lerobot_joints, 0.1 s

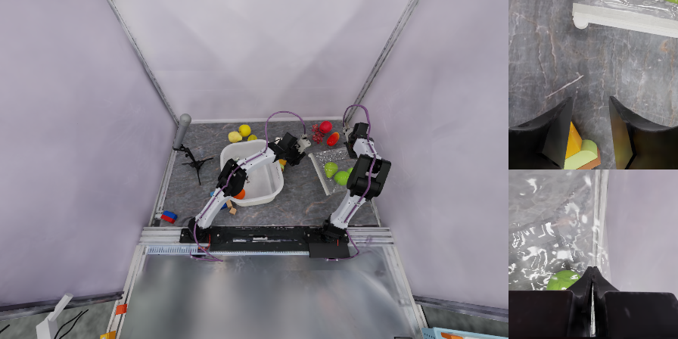R joints -20 111 82 -31 16 -32, 400 -517 88, 37 -42 -83, 4 -88 47, 0. L joints -48 144 127 -27 14 14, 397 -193 72, 28 -69 -67, -93 -38 0, 40. Camera -165 11 957, 49 3 -87, 1 -100 -3
{"right_j1.pos": -20.1, "right_j2.pos": 110.6, "right_j3.pos": 81.7, "right_j4.pos": -30.7, "right_j5.pos": 15.6, "right_j6.pos": -31.8, "right_grip.pos": 0, "left_j1.pos": -48.4, "left_j2.pos": 144.1, "left_j3.pos": 126.7, "left_j4.pos": -26.5, "left_j5.pos": 14.0, "left_j6.pos": 13.6, "left_grip.pos": 48}

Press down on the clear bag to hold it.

{"right_j1.pos": -18.4, "right_j2.pos": 110.3, "right_j3.pos": 78.7, "right_j4.pos": -32.5, "right_j5.pos": 14.8, "right_j6.pos": -28.1, "right_grip.pos": 0, "left_j1.pos": -48.4, "left_j2.pos": 144.1, "left_j3.pos": 126.7, "left_j4.pos": -26.5, "left_j5.pos": 14.0, "left_j6.pos": 13.6, "left_grip.pos": 47}
